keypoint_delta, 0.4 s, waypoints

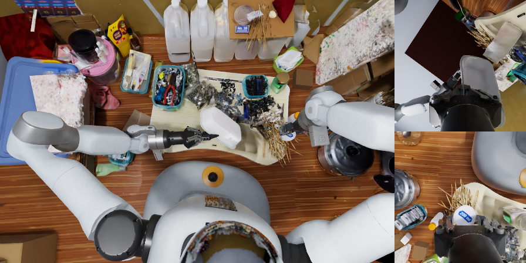R 350 960 225, 0 100 0, -99 0 -11, 56. L 69 917 208, 100 -7 6, -1 61 79, 4. Camera 1128, 0 97 24, 100 0 0

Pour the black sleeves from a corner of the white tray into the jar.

R500500500459500496541500505 L490476493496501518498500532
